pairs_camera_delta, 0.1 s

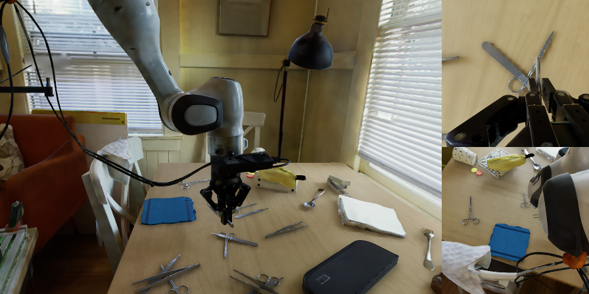R 14 183 700, 2 98 18, -92 9 -39, 8. Camera 432, 3 -96 -27

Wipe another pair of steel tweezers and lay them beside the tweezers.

position x=-38 y=-21 z=+16 rotation rx=-5.2 ry=+0.9 rz=-1.6 grip=-8
